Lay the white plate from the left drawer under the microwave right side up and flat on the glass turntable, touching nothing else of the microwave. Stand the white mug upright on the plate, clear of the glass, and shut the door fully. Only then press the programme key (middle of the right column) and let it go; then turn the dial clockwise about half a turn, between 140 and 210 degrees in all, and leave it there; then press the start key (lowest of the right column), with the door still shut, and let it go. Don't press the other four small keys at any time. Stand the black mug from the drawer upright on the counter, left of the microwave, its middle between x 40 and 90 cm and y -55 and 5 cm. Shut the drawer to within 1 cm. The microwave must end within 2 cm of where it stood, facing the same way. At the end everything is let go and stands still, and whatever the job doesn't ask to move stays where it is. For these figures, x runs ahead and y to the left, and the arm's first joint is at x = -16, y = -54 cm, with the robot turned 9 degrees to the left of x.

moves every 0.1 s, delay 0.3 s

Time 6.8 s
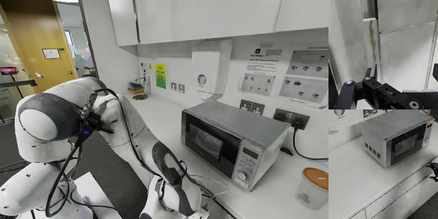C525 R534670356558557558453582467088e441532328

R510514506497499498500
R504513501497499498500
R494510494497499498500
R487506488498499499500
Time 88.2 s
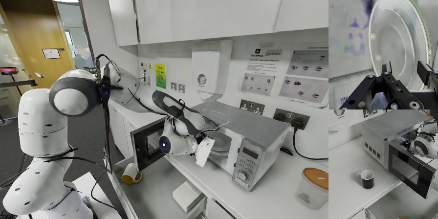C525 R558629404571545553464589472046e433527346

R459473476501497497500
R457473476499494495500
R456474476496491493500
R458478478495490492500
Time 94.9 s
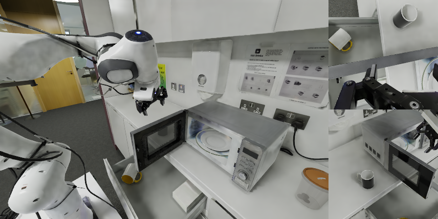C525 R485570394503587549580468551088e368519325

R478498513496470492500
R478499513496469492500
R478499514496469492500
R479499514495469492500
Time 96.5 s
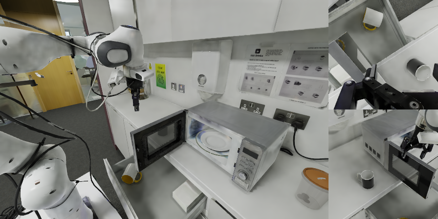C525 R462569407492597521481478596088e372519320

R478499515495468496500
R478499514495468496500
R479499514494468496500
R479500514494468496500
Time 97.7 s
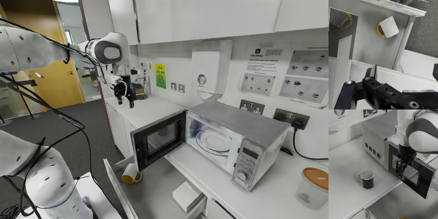C525 R445575416497600496418499557088e377518321

R492541497503490499500
R492542496504490498500
R491547496504490498500
R491539496504491498500
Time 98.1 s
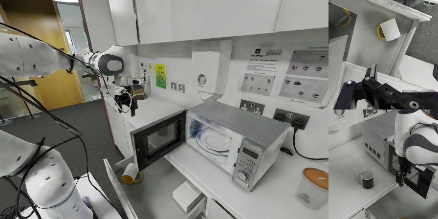C525 R445588415496600495414499550088e377518321

R491540495504491499500
R491541495504490499500
R491546495504490499500
R492538496504491499500
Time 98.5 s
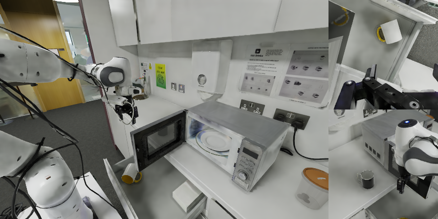C525 R444600414496600494412499547088e377518320

R492540496504491499500
R492543497504491499500
R492548497504490499500
R493540498504491500500
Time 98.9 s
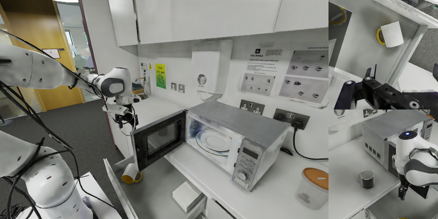C525 R442611413496600494410499543088e377518320

R493542498503491500500
R494544498503491500500
R493549498503491500500
R494541498503491500500
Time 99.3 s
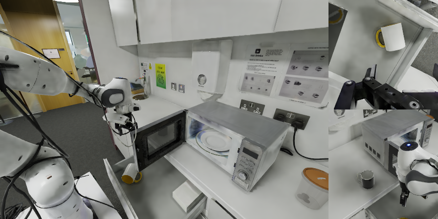C525 R441623411497600494408499539088e378517321

R494543498503491500500
R494544498503491500500
R493549498503491500500
R493541498503492500500
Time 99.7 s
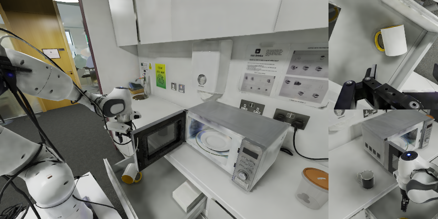C525 R440635410497600494406499535088e381516324

R493542498503492500500
R494544498503491500500
R494547497503491500500
R494540497502492500500
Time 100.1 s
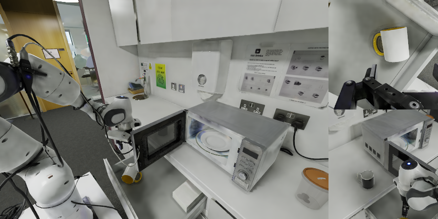C525 R439647409497600494405498531088e385516330

R494537497502493500500
R495532498502493499500
R496528499503493499500
R496525498502494499500
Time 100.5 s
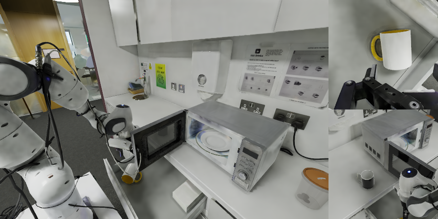C525 R438659408496600494403498526088e392515338

R496521498502494499500
R496517498502494499500
R496514499503495499500
R496513499503495499500
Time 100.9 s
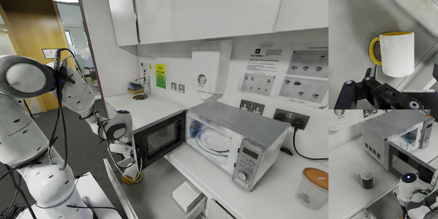C525 R438667407496600494403498524088e396516344

R496512498503495499500
R496512498503495499500
R497510498503495499500
R497507498502496499500
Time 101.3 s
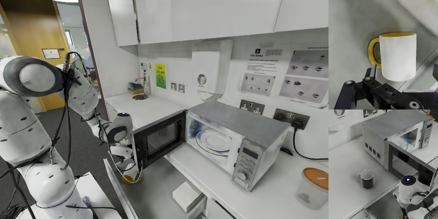C525 R438670407496600494403498522088e399516347

R497504498502496499500
R498502499503496499500
R498501499503496499500
R498501499503496499500
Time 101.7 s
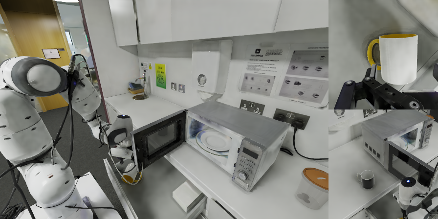C525 R437672407496600494402497522088e400517349

R497501498502497499500
R497500499
R498499499
R499498500
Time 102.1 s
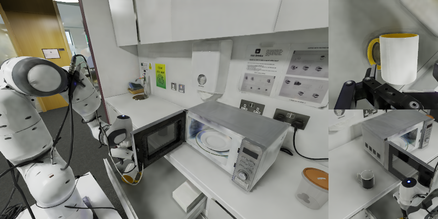C525 R437673407497600495402498519088e400517349

R500498500
R500497500
R500498500
R500498500
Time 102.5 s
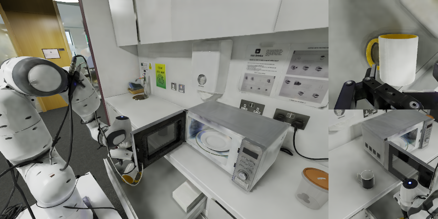C525 R437673407497600496402498518088e400517349

R500498500
hold
hold
hold
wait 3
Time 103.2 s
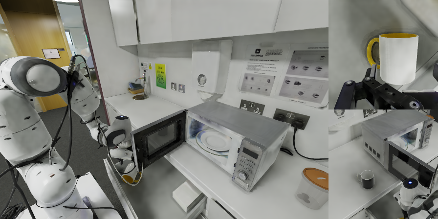C525 R437673407498600496402498518088e400517349

R500510499
R500521498
R500531498
R501539498
R502541499
R502540500
R503531502
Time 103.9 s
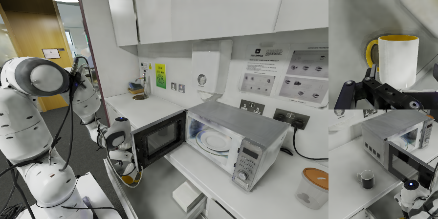C525 R436677406498600497402498518088e402518352

R504527504
R505524506
R505522507
R504519506
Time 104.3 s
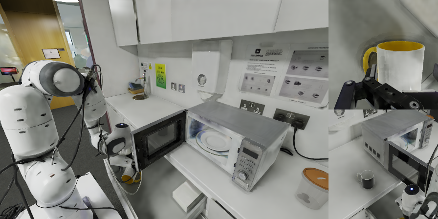C525 R436684404497600496402498518088e408521359

R503518506
R503518506
R503518506
R503519506
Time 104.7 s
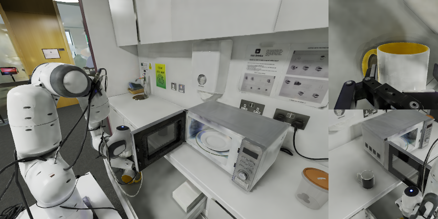C525 R436688404497600496402498519088e411523363

R502518506
R502516506
R502513506
R502511506
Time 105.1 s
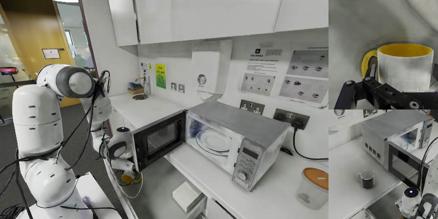C525 R436690404497600496402498519088e412524365

R502510507
R502509506
R502509506
R501508505
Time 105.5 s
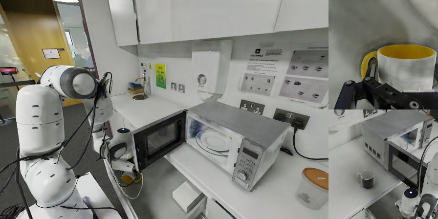C525 R436691404497600496402498519088e414525367

R500507504
R500504502
hold
hold
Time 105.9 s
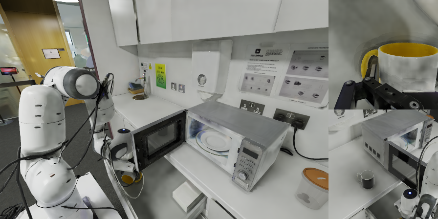C525 R437693405497600496402498518088e415526369

R500498500
R500497500
R500497500
R500497499
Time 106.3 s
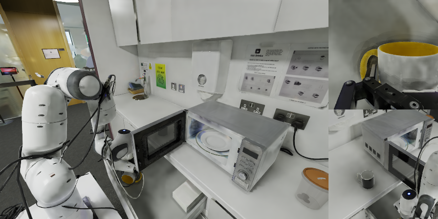C525 R437694406497600496402498518088e416527370

R500497499
R500497499
R500497499
R500497499
R500498499500499500460
R499498499500499500460
R499499498500500500460
R499499498500500500460
R499499498500500500460
R499499498500500500460
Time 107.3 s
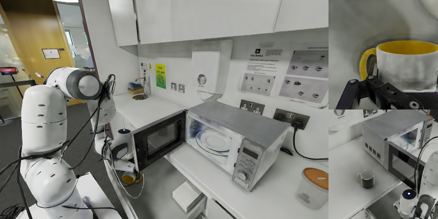C525 R437694406497600496402498518081e416527370

R499499498
hold
hold
hold
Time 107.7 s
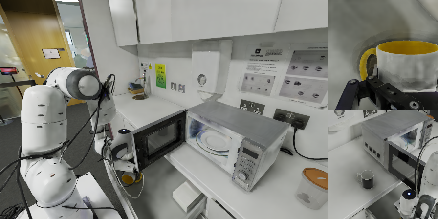C525 R437694406497600496402498518081e415527370

R501489502
R501478502
R499462506499501499490
R496448510
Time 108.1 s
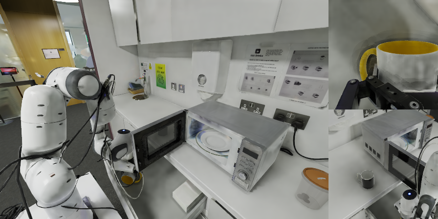C525 R436694405497600496402498518081e414526368

R492437515498502499490
R489431518498503498490
R489427518498504498490
R491425517498505498490
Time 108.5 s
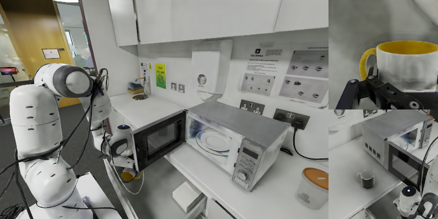C525 R437686407498600495402499518081e410522362

R499422515499508499490
R505419513500511499490
R510417512502513500490
R512415512502514501490
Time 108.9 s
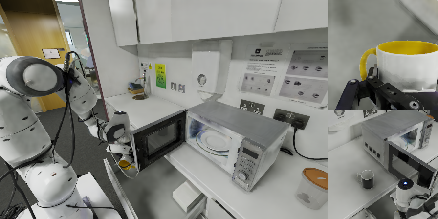C525 R435666412500600494402501522081e397516345

R513415511503514503490
R514415511503514503490
R512416512503515504490
R510416512503515504490
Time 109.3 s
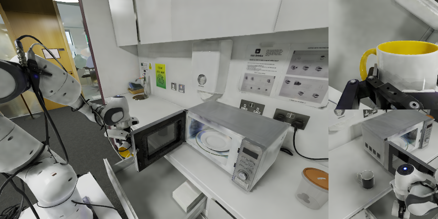C525 R439640414502600495406504535081e385516327

R506416512502516504490
R504415512502517503490
R501415512502518503490
R499414512501519503490
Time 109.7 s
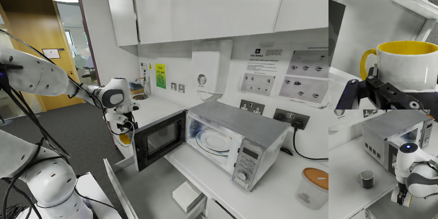C525 R444616414501600497412502548081e380518318

R497414512501519503490
R497414513501519503490
R497415514501518503490
R497415515501518504490
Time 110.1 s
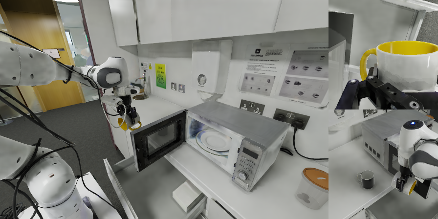C525 R445595414502600499422502562081e376519315

R497439516501512504490
R497464517500507504490
R498486519499503505490
R498497519499501505490
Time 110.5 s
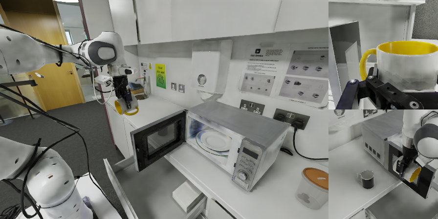C525 R445571413503600500435502576081e375519315

R499499519499500505490
R499497518499499505490
R500495515499499504490
R501495512500499503490
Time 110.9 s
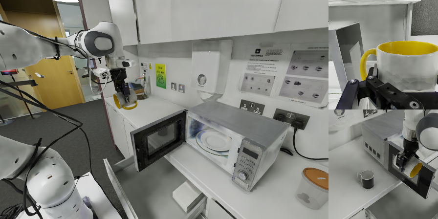C525 R445565414503600500439502579081e375519317

R502496507
R501497503
R500498499
R499499498
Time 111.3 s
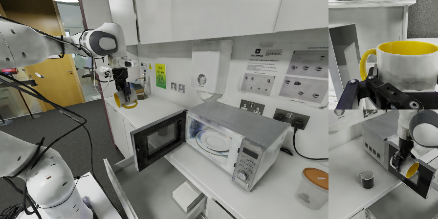C525 R445565417499600499439500579081e377518320

R498500497
R499501497
R499501497
R499501497
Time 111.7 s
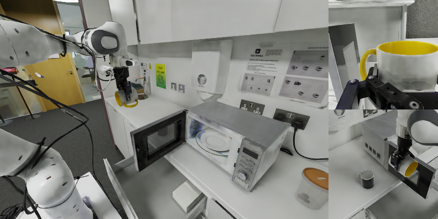C525 R445564418499600499439500579081e378517321

R499501497
R499501497
R499502498
R499502498
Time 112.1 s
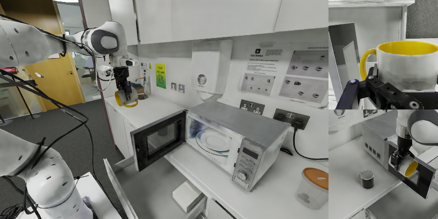C525 R445564418499600500438500579081e378517321

R500502499
hold
hold
hold
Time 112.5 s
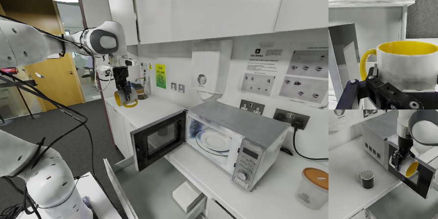C525 R445564417499600500438500579081e378517321

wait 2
R500501502e500500500
R499502505502501501490e500500501
R497503509504503504490e500500502
R496505514507506506490e499500503
R496506520510508509490e499499505
R496507525512511511490e499499506
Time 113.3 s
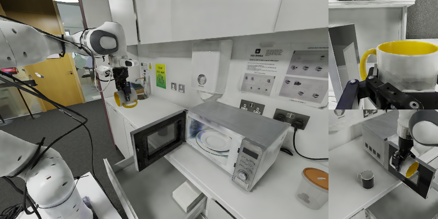C525 R444565418497600500439498579081e377518321

R496507530514514513490e499499508
R497505534515517515490e500499509
R500503538516520518490e500498511
R504500541518523520490e501498513
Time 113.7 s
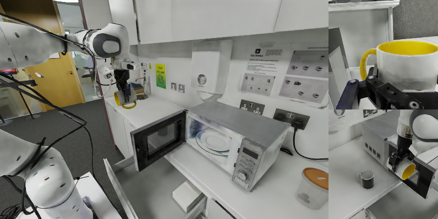C525 R442566422488599511444485581081e377518321

R511496543519526521490e502498514
R518492543520529523490e502498515
R526488541520531524490e503498515
R535484538521533526490e503498516
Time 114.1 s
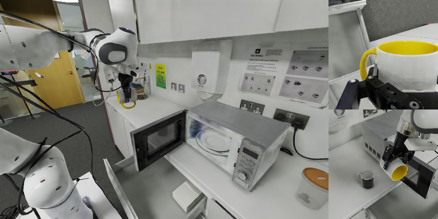C525 R442565432474591532464460584081e376517323

R545481534522535527490e504498516
R555479527522536528490e505498515
R564478519522538529490e505498515
R572478510522539530490e506498514
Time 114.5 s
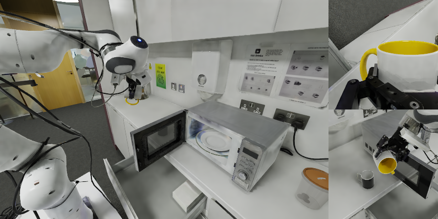C525 R449560443468572561501436576081e376517327

R578480500523539531490e506498514
R582483489523539532490e506498513
R585488478523539532490e507499513
R586493467523538532490e507499512
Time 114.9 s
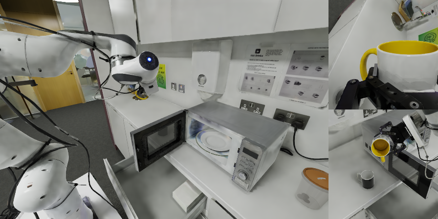C525 R469553446481545587544425549081e377517330

R584497458523537531490e507499512
R579502451523535531490e507499511
R574507446523534530490e507499510
R567511443523532528490e507499509
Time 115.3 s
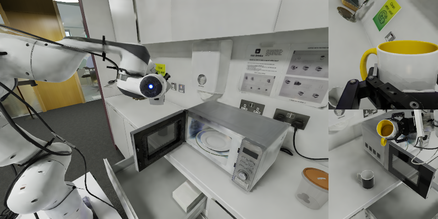C525 R499548435514516598578437499081e378516334

R559515442522529527490e508499508
R551518443521526525490e507499507
R543519447520524523490e507499507
R536519452519521520490e507499506
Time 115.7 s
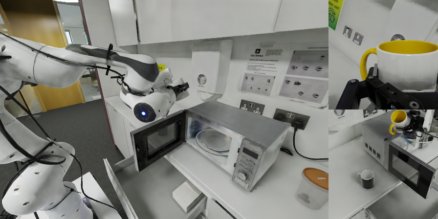C525 R519549418543502590583459462081e380516336

R528518459517518518490e506499505
R521515467515514515490e506499504
R515512477512510512490e505500503
R510508488509506509490e504500503
